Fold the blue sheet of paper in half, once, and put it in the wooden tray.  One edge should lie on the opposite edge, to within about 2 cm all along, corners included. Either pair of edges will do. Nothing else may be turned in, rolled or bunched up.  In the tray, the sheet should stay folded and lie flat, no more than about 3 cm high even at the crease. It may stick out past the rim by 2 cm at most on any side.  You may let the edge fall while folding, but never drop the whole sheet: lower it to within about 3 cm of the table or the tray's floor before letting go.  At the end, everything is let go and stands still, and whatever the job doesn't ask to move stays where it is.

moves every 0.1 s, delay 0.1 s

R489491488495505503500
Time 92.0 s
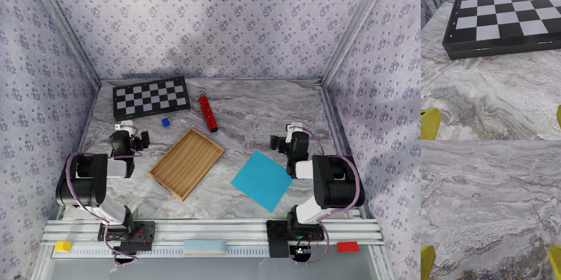C560 R581727380506551585600497494093 L415724382484546587599505516093

R477481477490509506500
R470473470487513508500
R476470470487517508500
R490485472485518506500
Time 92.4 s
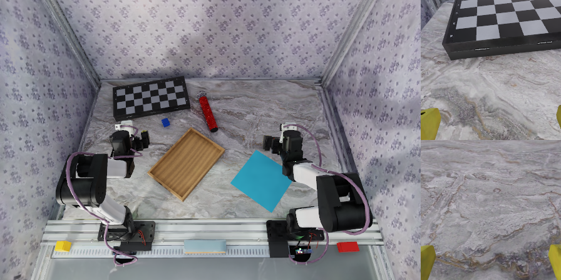C560 R569718374504557582600505492093 L415724382484546587599505516093

R493496465481519505500
R491496462481520504500
R491490468485517504500
R490484469487518504500
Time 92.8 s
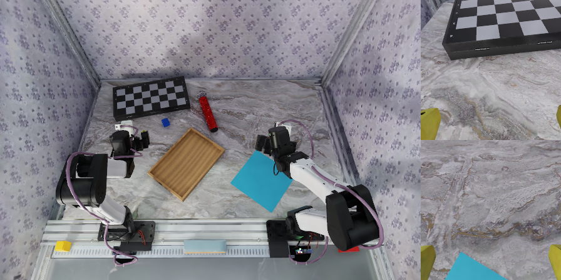C560 R561716365508571570598508480093 L415724382484546587599505516093

R490485466486520504500
R492486470489517503500
R490488468488518503500
R492493464485519503500
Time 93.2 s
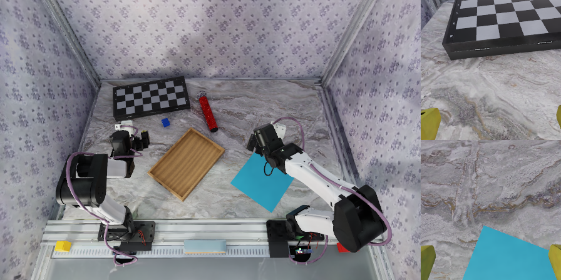C560 R554712358510579561594513468093 L415724382484546587599505516093

R493494469487517501500
R492495469487516501500
R495497469487516501500
R493496470487515501500
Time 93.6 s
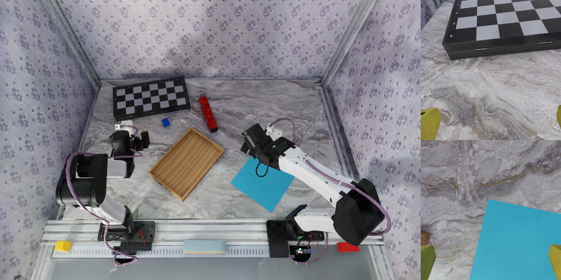C560 R546710349512587548588513454093 L415724382484546587599505516093

R497496477490512500500
R498498479491511500500
R498499480491509500500
R496499480491508500500
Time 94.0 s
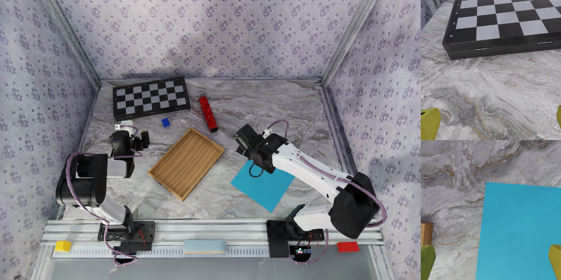C560 R543710346513590542584513447093 L415724382484546587599505516093

R496498483492506500500
R498498484492506499500
R499498485493505499500
R499498485493505499500
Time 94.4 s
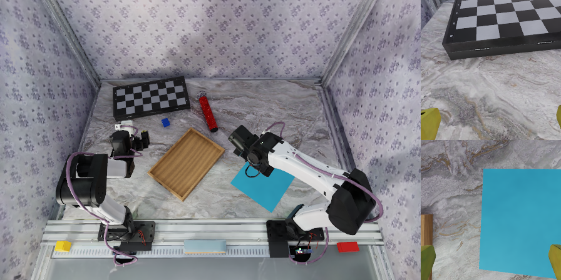C560 R541709343512592537580513442093 L415724382484546587599505516093

R498498485493504499500
R499498486494503498500
R502498489495502498500
R504497491496502497500
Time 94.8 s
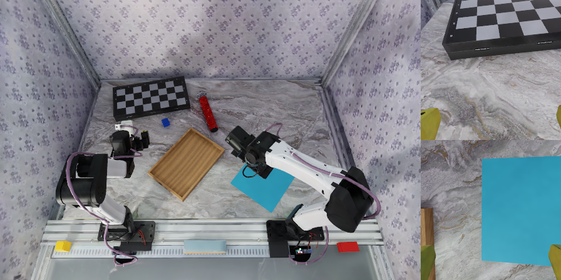C560 R539710341511593534579513440093 L415724382484546587599505516093

R506497492496502497500
R506497493497501497500
R505497493497501497500
R505498494497501497500
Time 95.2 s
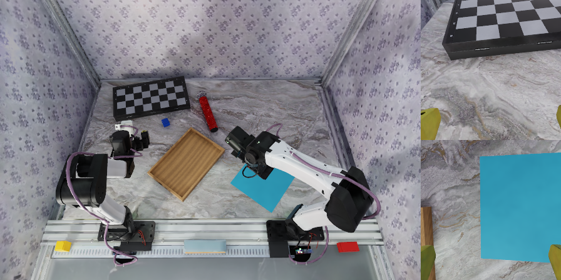C560 R539709340512594533578511439093 L415724382484546587599505516093

R504499495498500497500
R503500497
R502501498
hold
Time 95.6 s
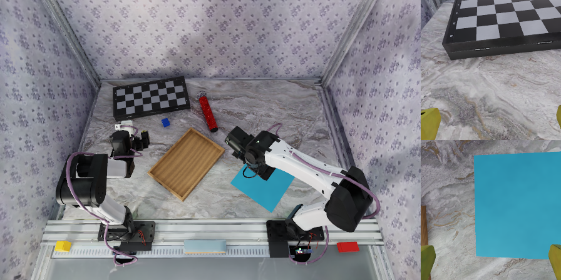C560 R540709339514594531578508438093 L415724382484546587599505516093

hold
hold
R497513509498500503471
R495525516495499507471
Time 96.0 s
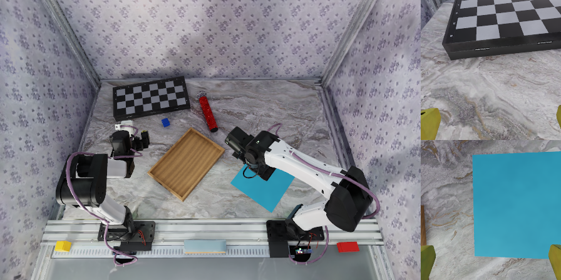C560 R540709339515594530578508438080 L415724382484546587599505516093

R493529518495498508484
R492536519494497510471
R489541518493495512472
R489537517494495512485
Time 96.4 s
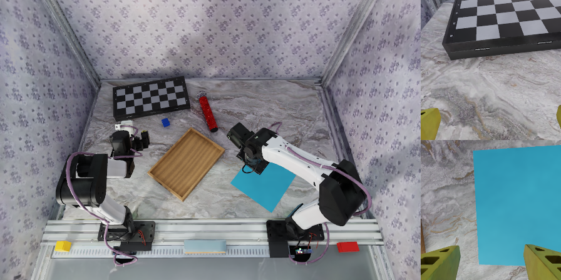C560 R539718344509597523577508436037 L415724382484546587599505516093

R489538516493495514500
R488535514494494515500
R489534513494494515500
R490526509496495512500
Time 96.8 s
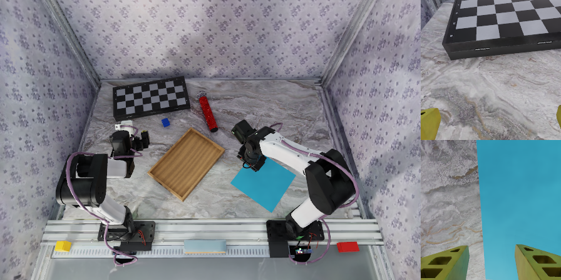C560 R538729348499599515576510436037 L415724382484546587599505516093

R490522506498495510500
R492519504499495508500
R495521503499496507500
R498520503499497506500
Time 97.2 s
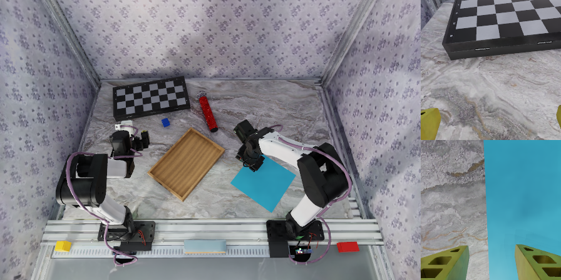C560 R537734349493599512577513438037 L415724382484546587599505516093

R498518502499497506500
R498515502499498505500
R498515502499498505500
R499515501499498505500
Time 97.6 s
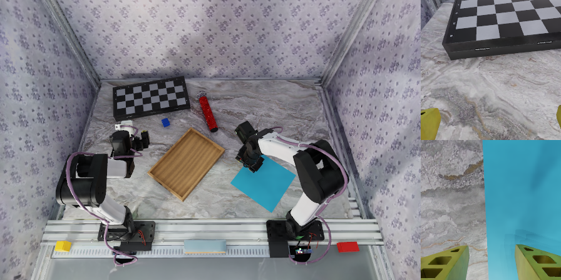C560 R536737350491599510577514438037 L415724382484546587599505516093

R500514501499498504500
R500512500499498504491
R499509500500498503491
R500507499500498503494
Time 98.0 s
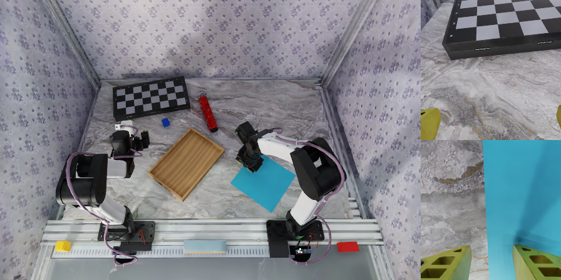C560 R536739350489599510577514438028 L415724382484546587599505516093

R501507498500498503500
R501507498500498503500
R501507498500498503500
R501505499500498502490
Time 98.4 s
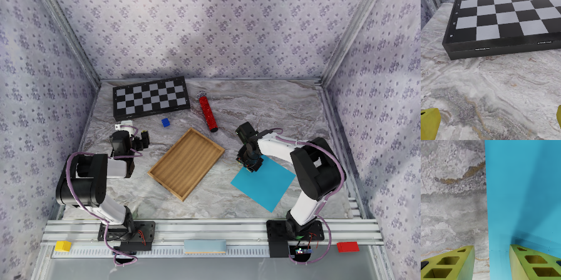C560 R536740350488599510577516438028 L415724382484546587599505516093

R501504498500498501490
R500504499500499501494
R498503501
R498503501
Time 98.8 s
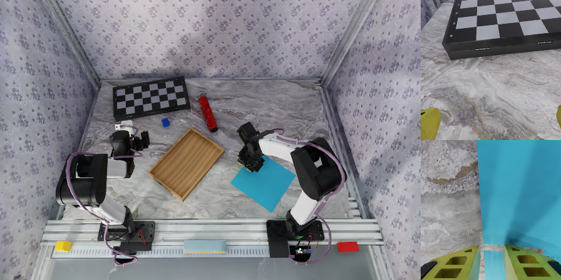C560 R537740350488599508577515438018 L415724382484546587599505516093

R498503501
R498503501501499501482
R498503501501499501482
R499503500500500500493
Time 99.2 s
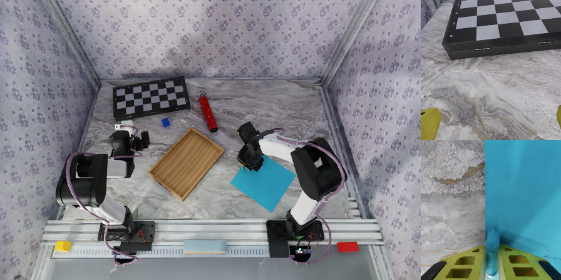C560 R536740350486599510577517439008 L415724382484546587599505516093

R500503499500500500493
R501503498499500499493
R501503498
R501503498
R501503498
R501503498
R501502498
R501502498
R501502498
R501502498
R501502498
R501502498
R501502498
R501502498
R501502498
R502490497500500501493
R503478496
R503456496504500506493
R503434495508500510493
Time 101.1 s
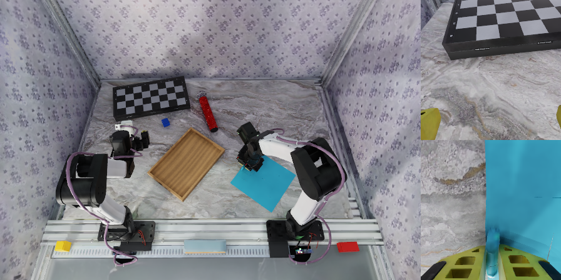C560 R536739350486599509578517439008 L415724382484546587599505516093

R498416498512500514493
R493410500514500517493
R485412502515499518493
R480413504515499519493
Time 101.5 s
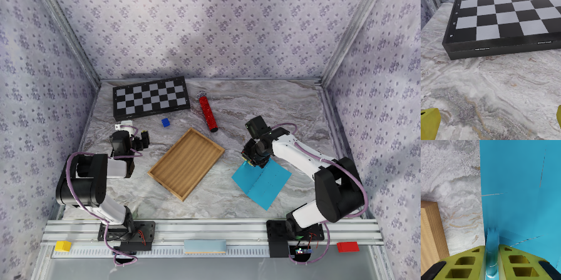C560 R536719349474594520574533441008 L415724382484546587599505516093

R470416506516499521493
R462417508517500523493
R451423509518500524493
R461438508515500520493
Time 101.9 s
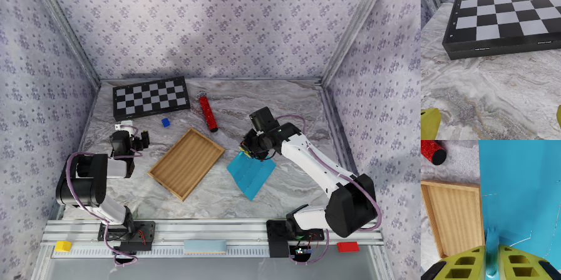C560 R528703350460587529569549446008 L415724382484546587599505516093

R455436513517501522493
R455439517516502519493
R447437519515502517493
R447441521513502513493
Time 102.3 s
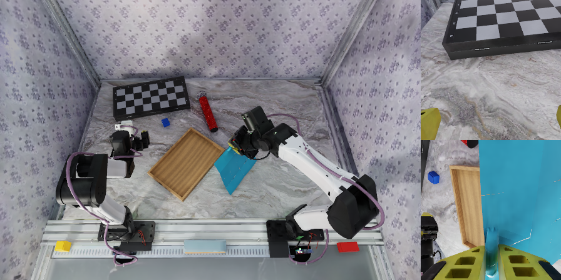C560 R515695351449580533563560452008 L415724382484546587599505516093

R450451523511504510493
R454457522510505508493
R455459521509505507493
R454459521509505507493
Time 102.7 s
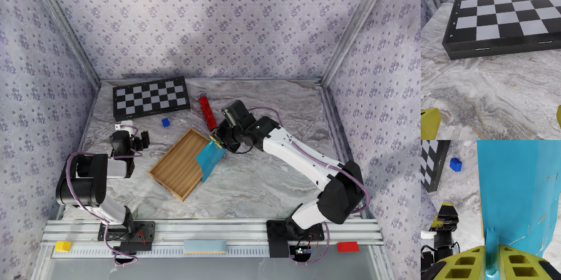C560 R498690355447578533563562453008 L415724382484546587599505516093

R454460521509506507493
R455463518509506507493
R456467517508505507493
R456468517508505507493
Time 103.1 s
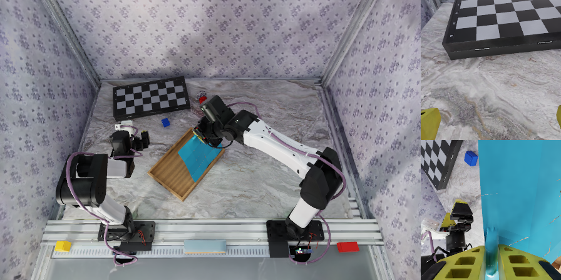C560 R485689358447577535562563454008 L415724382484546587599505516093

R458468517507505507493
R469468514507505506493
R475469512507505506493
R480470510506505505493
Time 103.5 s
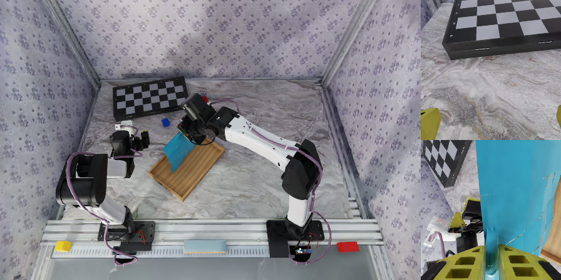C560 R473689361446576536561565454008 L415724382484546587599505516093

R480471510506504505493
R481472508505504505493
R485473506505504505493
R488472506505504505493
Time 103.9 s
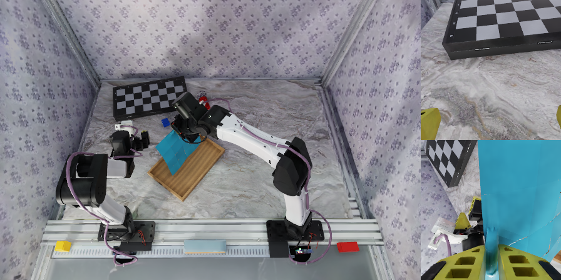C560 R468689363446576537561565454008 L415724382484546587599505516093

R489472506505503505493
R489472506506503505493
R489472506506503505493
R489472505505503504493
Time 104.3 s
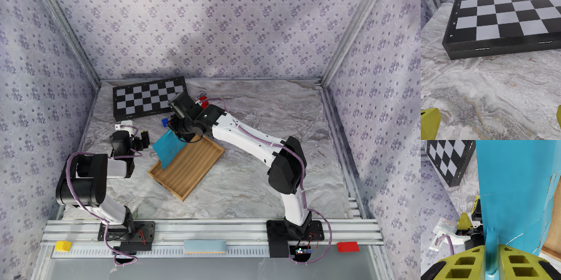C560 R465690364446576537561565454008 L415724382484546587599505516093

R491471505505503505493
R494471505505503505493
R498473504505504505493
R498472504505504505493
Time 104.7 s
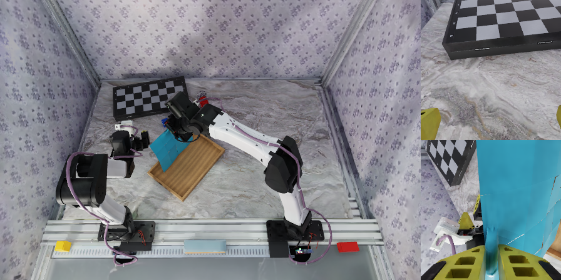C560 R463689364447576537561565454008 L415724382484546587599505516093

R498472504505503505493
R497472504505503505493
R497474503505502505493
R499480502504502503493
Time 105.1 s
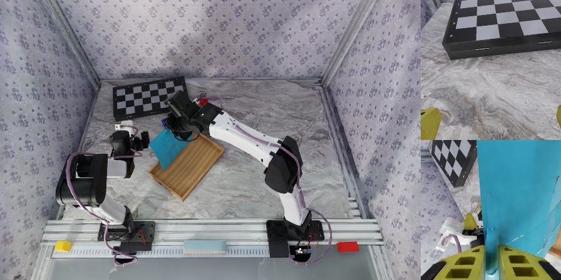C560 R463686365446574540558567455008 L415724382484546587599505516093

R500487500503501502493
R501489500
R501491500
R501491500
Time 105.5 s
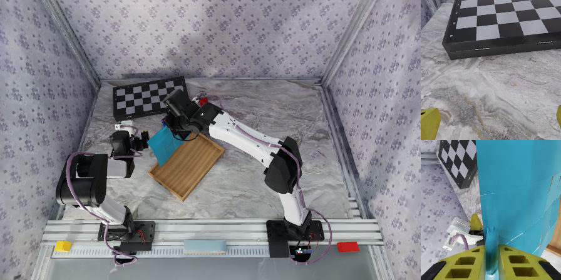C560 R462685365446573541558568455008 L415724382484546587599505516093

R501491499
R501492499
R501492499
R501493500
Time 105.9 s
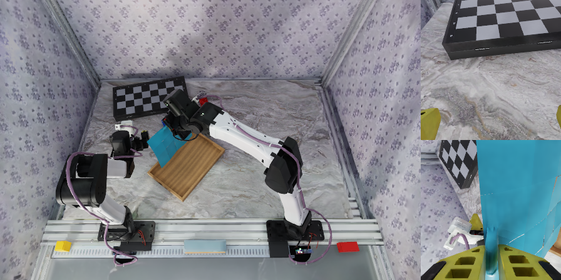C560 R463684365445573542557569455008 L415724382484546587599505516093

R500497500
hold
R499503501
R499503501
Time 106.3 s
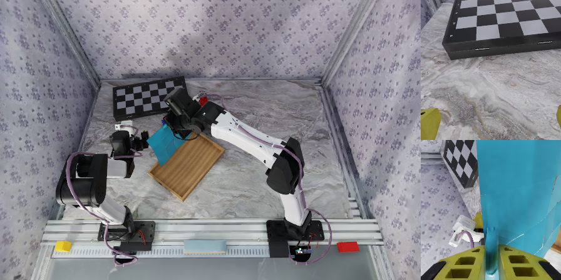C560 R463682365445572542557569456008 L415724382484546587599505516093

R499503501
R499503501
R499503501
R499503500
R500503500
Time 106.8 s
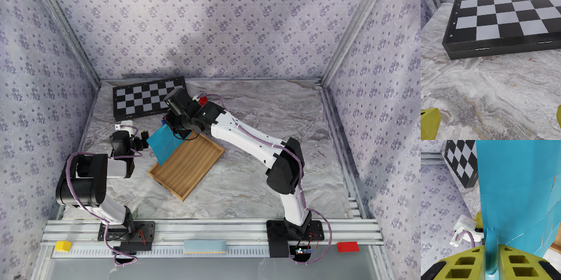C560 R463682365444571543556570456008 L415724382484546587599505516093

R500504500
R500504500
R500504500
R503516498498500498493
R506528495497500496493
R513535490495500493493
R518528486494500493493
R519520485493500493493
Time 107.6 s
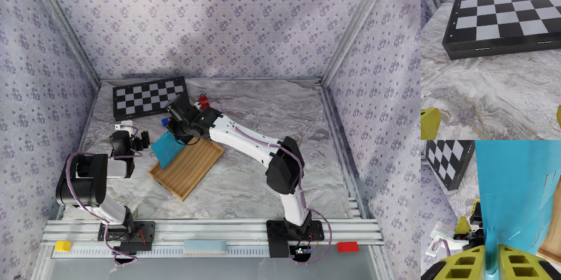C560 R466694363451578538562562452008 L415724382484546587599505516093

R520517484492500492493
R517524485491500490493
R517535485489500487493
R514543487487500486493
